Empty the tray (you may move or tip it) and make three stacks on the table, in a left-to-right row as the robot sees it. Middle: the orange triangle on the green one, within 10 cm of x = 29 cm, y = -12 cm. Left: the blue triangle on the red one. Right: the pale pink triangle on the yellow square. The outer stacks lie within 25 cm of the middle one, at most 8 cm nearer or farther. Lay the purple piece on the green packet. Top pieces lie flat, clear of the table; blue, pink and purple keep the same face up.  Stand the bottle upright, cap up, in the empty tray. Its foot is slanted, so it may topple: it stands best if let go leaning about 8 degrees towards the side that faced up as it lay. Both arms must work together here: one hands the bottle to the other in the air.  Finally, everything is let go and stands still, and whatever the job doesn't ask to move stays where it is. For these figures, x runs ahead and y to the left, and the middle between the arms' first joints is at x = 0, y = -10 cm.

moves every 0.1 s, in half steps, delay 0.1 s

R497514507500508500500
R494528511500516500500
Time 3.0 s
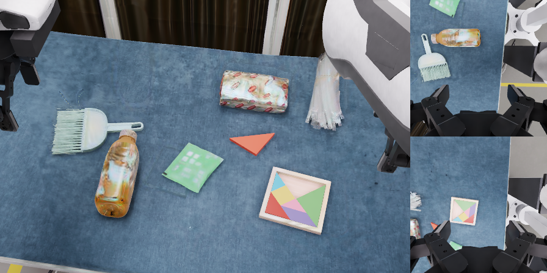C553 R558632348499600499484499401085e539546232 L432634364501600496489496401085e416546250

R487556522500524502481
R483582533500530502481
R483588533500530502483
R483596535498530502492
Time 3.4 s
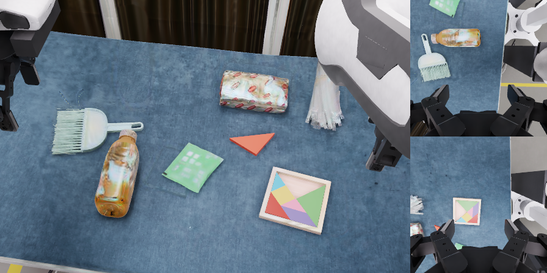C553 R556637350498600500475500403070e539545235 L432634364501600496489496401085e416546250

R483598537500532502500
R486600539500532502500
R486604539500534502500
R486606539500534502500
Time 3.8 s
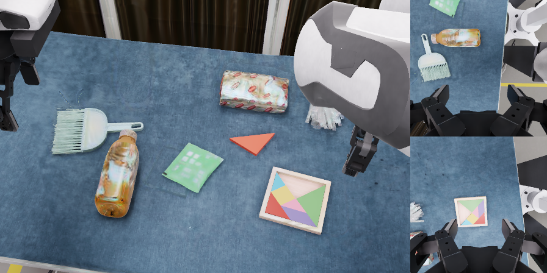C553 R553650355497600501462500408066e540541245 L432634364501600496489496401085e416546250

R486606539500534502500
R484606539500532502500
R484606541500532502500
R484606541500532502500
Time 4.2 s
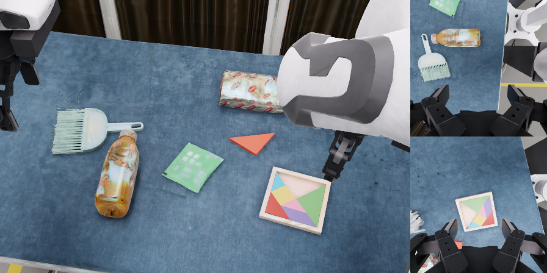C553 R551663361497600502449500414066e541539259 L432634364501600496489496401085e416546250

R484606541500534502500
R482606541500534502500
R483604545500534502500
R481604547500532502500
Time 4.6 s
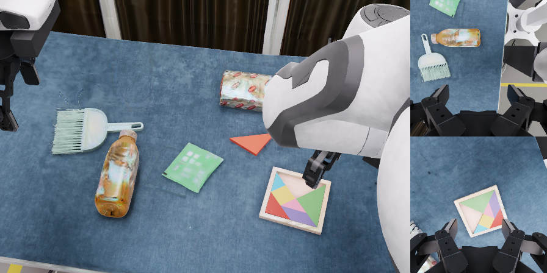C553 R548676365497600503437501423066e543539274 L432634364501600496489496401085e416546250

R483604549500532502500
R485600549500530502500
R490582540500524502500
R490570538500526502500
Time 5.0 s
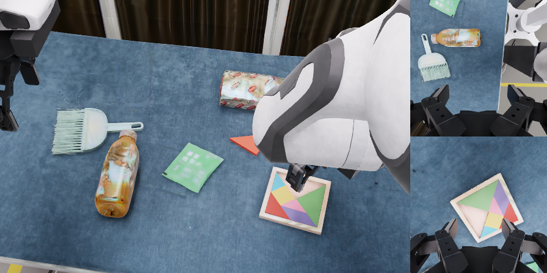C553 R546689370496600504426500433066e545542290 L432634364501600496489496401085e416546250

R489558534502530502500
R490546530502526500500
R491542524502524500500
R493540519502522500500
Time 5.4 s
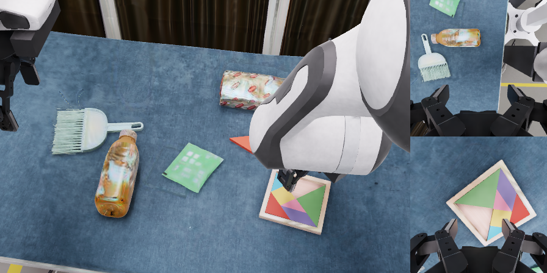C553 R544696374496600505418499443066e547545299 L432634364501600496489496401085e416546250

R496532515502518500500
R498530512502512500500
R500526512502506500500
R500524512
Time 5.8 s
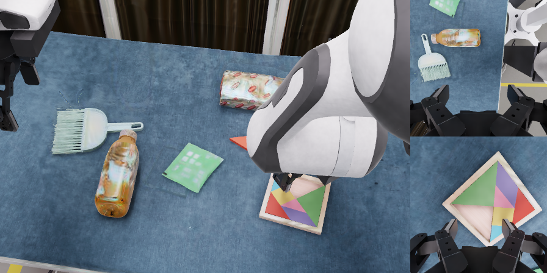C553 R544699375496600505414499449066e547547303 L432634364501600496489496401085e416546250

R500524510
R499522508
R499522508
R499522506
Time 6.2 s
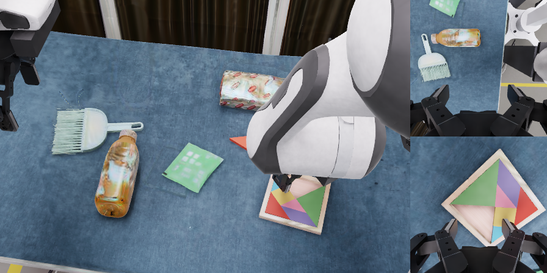C553 R544700375496600505414499449066e547548305 L432634364501600496489496401085e416546250

R499522506
R499522504
R499522504
R501520504
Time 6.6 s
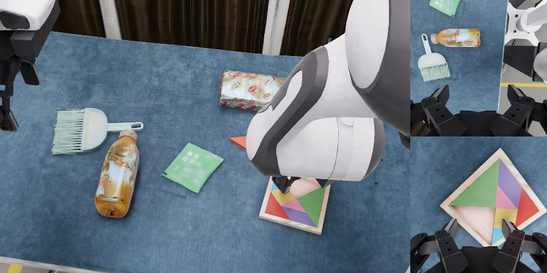C553 R544702375496600505414499449066e547549306 L432634364501600496489496401085e416546250

R501516504
R501514504
R499512506
R499512506
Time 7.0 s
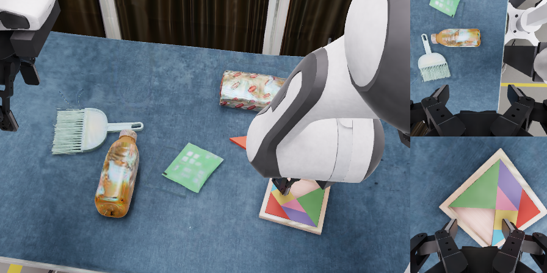C553 R544702375496600505414499449066e547549306 L432634364501600496489496401085e416546250

R499512504
R498510502
R498508502
R498508500
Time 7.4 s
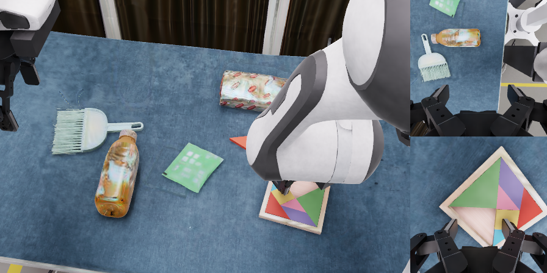C553 R544703376496600506414500450066e547549307 L432634364501600496489496401085e416546250

R498508500
R498508500
R498508500
R498508500
R498508500
R498508500
R498508500
R498508500
R502512498
R506516497
R508516497500500500496
R510518497
R512516496498500500491
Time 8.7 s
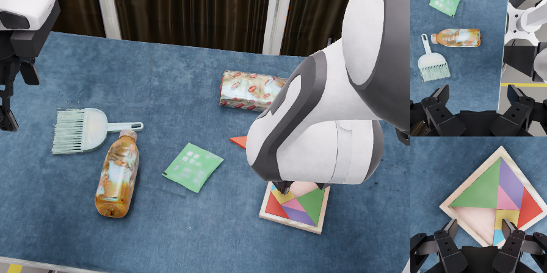C553 R544703376497600507413501450064e547549307 L432634364501600496489496401085e416546250

R511516494498500500494
R511514494496500501491
R509514493496498501495
R511512492496498501492
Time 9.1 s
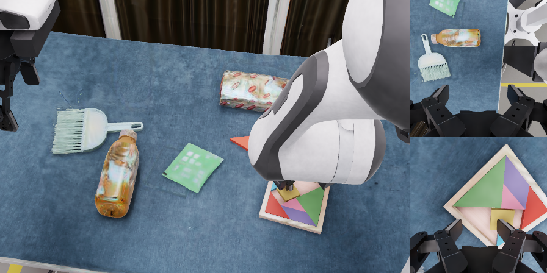C553 R545703377497600508413501451053e547550308 L432634364501600496489496401085e416546250

R509510493496498501495
R508484489
R505460483
R497446478494498499500
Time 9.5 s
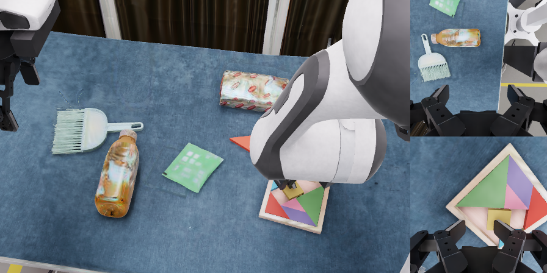C553 R546703377497600508413501451047e547550308 L432634364501600496489496401085e416546250

R488432472492500499500
R476446465490504498500
R470460460487506496500
R470474460489506496500
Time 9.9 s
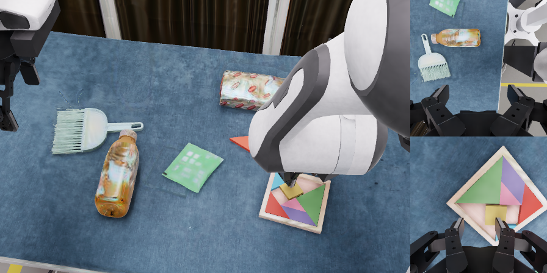C553 R544699377498600506412501452047e547548305 L432634364501600496489496401085e416546250

R480488461489506496500
R491494465491506497500
R499496470491504497500
R504500473491504497500
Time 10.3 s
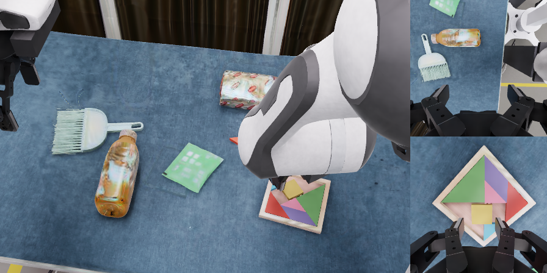C553 R540700375499600503411501454047e545548304 L432634364501600496489496401085e416546250

R507502477493502497500
R505502479494502499500
R504502483
R504498485
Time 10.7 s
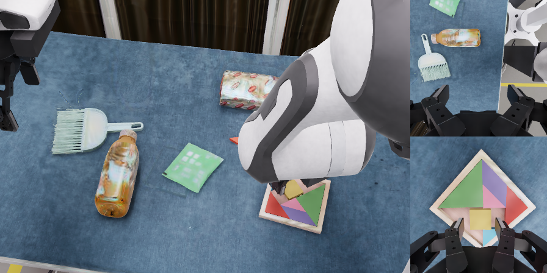C553 R540701373500600501411500455047e545548305 L432634364501600496489496401085e416546250

R504496489
R503492491
R503490493
R503490493
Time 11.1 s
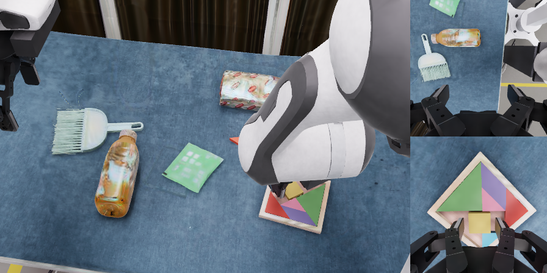C553 R540702372500600500411500455047e545548306 L432634364501600496489496401085e416546250

R503490493
R503490493
R503490493
R501490494
R501490494
R501490494
R501492492
R501494492
R501498494
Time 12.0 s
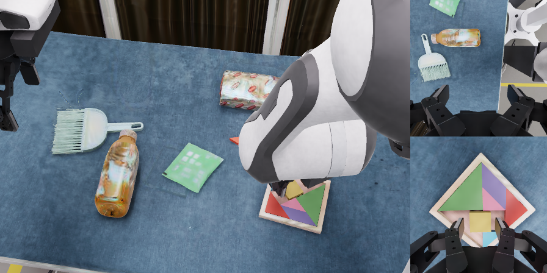C553 R541701372500600500411500455047e545548305 L432634364501600496489496401085e416546250

R499500496
hold
hold
hold
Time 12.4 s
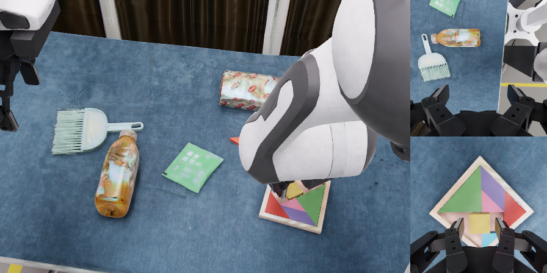C553 R541701371500600500410500455047e545548304 L432634364501600496489496401085e416546250

hold
R500508500
R500514500500498500500
R500520500
R500524502
R501526504
R501526506
R501524508
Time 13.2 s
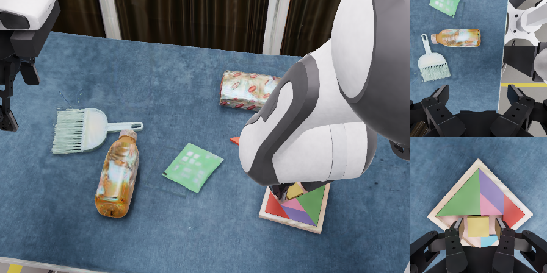C553 R541702370500600499410499456047e545548305 L432634364501600496489496401085e416546250

R500522510
R500514512
R500510512
R500506514504498499460
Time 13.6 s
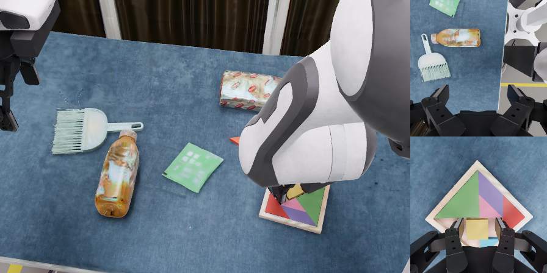C553 R541703370500600498410499456047e545548305 L432634364501600496489496401085e416546250

R500504514504498499460
R500504514504498499460
R500502514504498499465
R501490508504498499470
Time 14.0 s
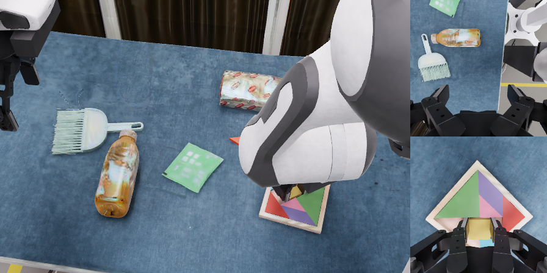C553 R541703370500600498410499456030e545548305 L432634364501600496489496401085e416546250

R501476504504498499470
R498462498504488499470
R497452490502478500490
R490448473502462500490
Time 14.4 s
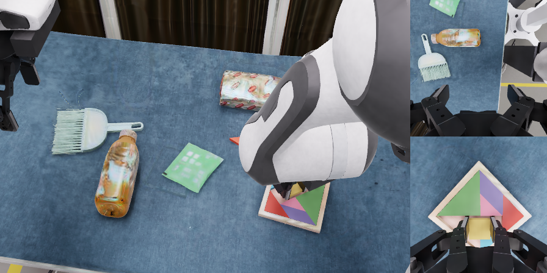C553 R541700370500600499411500454030e544547303 L432634364501600496489496401085e416546250

R486448460502450502490
R484462448500444502490
R483476440500440500490
R484488436502440500490
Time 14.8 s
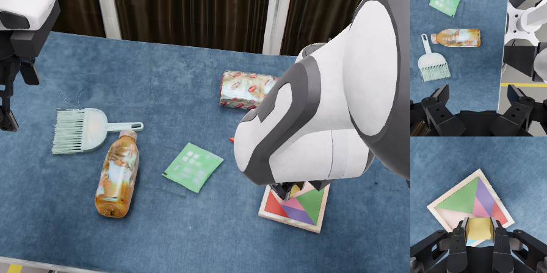C553 R538694366500600499423499436030e544543294 L432634364501600496489496401085e416546250

R482494436502440500490
R482496438502440502490
R481494444504440501490
R480494448506438501490
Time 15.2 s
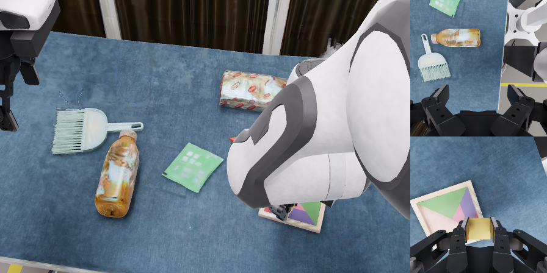C553 R535694355500600497444497417030e542541288 L432634364501600496489496401085e416546250

R476494451508438501490
R474500449508438501490
R472506452509440503490
R478506465509454503490
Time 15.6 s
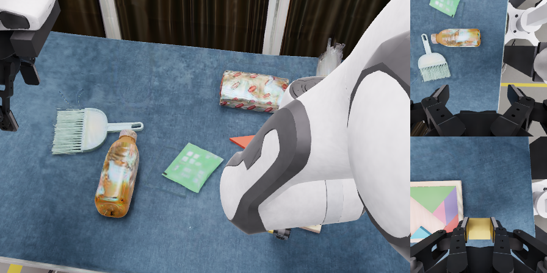C553 R532694347501600497470497405030e541540282 L432634364501600496489496401085e416546250

R484514476507456503490
R488520486506456501490
R489520494506460501490
R490524498506464501490
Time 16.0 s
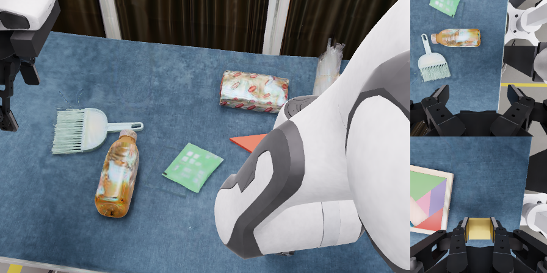C553 R531696341501600497490497401030e540540280 L432634364501600496489496401085e416546250

R488528502506468501490
R488528504504472501490
R489530508505480503490
R491532509505486503490
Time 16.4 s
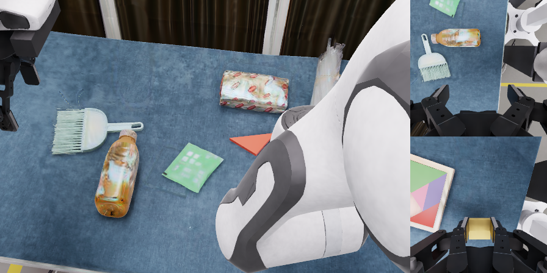C553 R530698340501600498503498400030e540540282 L432634364501600496489496401085e416546250

R492528511504490501490
R494526511502492502490
R494524511502494502490
R492520515505496503490
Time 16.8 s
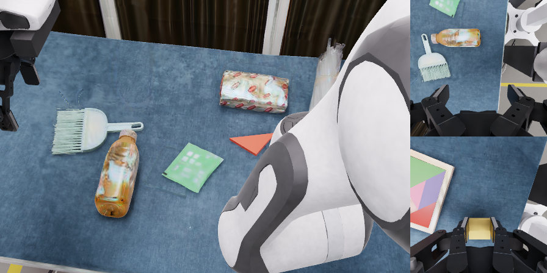C553 R530700339501600498506498400030e540541286 L432634364501600496489496401085e416546250

R493516517505496503490
R493514517
R492512515
R493512517
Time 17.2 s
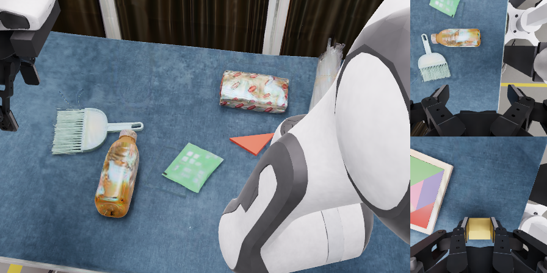C553 R530701339501600498507498400030e540541287 L432634364501600496489496401085e416546250

R493512517
R494512513
R496510511
R497506509
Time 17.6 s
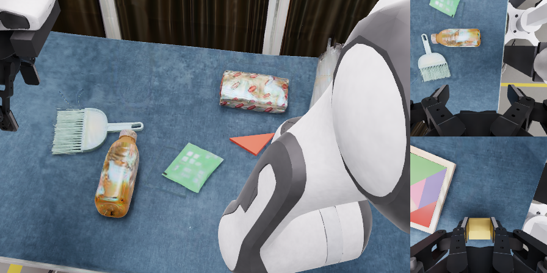C553 R529702340500600500507500400030e540542289 L432634364501600496489496401085e416546250

R501502506
hold
hold
R502496498
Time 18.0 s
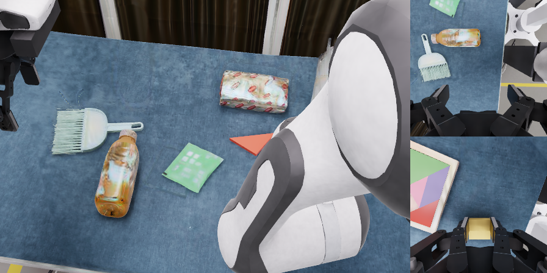C553 R529703341499600500508500400030e541542291 L432634364501600496489496401085e416546250

R502496498
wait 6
R502502498
R502506498
R502506498500502498514
R500506498500502500514
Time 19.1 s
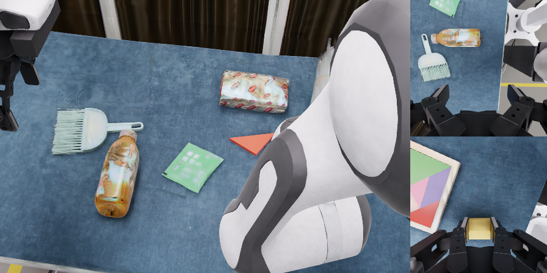C553 R530703341500600500510500400030e541542291 L432634364501600496489496401085e416546250

R495492495500504500514
R491476491500504500508
R494464499500494500500
R503452504498482500500
